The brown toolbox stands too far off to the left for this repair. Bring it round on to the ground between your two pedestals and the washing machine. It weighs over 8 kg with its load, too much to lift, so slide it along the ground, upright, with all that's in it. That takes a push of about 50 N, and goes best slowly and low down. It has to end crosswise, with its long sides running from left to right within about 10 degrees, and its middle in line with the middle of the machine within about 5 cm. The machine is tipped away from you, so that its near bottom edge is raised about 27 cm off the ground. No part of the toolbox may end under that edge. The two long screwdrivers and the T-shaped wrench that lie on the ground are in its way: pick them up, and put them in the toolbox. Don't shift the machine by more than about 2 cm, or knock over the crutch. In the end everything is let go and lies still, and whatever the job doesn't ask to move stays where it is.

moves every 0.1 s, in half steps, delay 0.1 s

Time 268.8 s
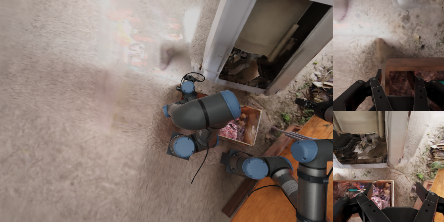C580 R669701296515588546596498472087 L538817343506598520596500471054

L526494482
L524492480
L527492478
L500500500500500500500
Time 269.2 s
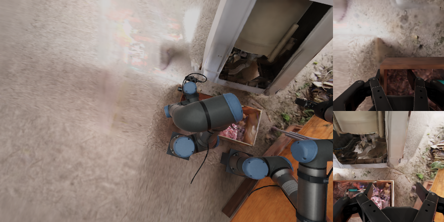C580 R669701296515588546596498472087 L540816341506598520596500471055

L500500500
L484508512
L492506508
L495502505
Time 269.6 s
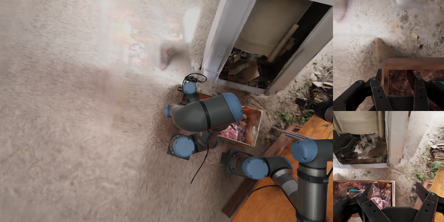C580 R669701296515588546596498472087 L540816342506598520596500471054

L510502492
L520502487498502499500
L526500480
L524494480
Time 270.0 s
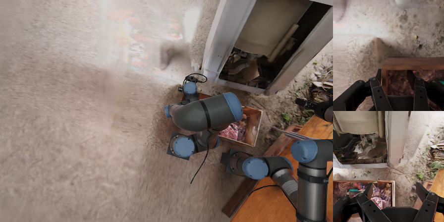C580 R669701296515588546596498472087 L541817341506598520596500470054

L525492478
L500500500500500500500
L500500500
L482512514
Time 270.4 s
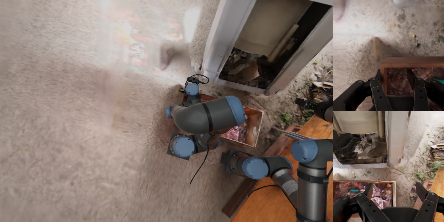C580 R669701296515588546596498472087 L543816339505598520596501471055

L491508510
L495502505
L509498496499500498500
L519496491499502496500
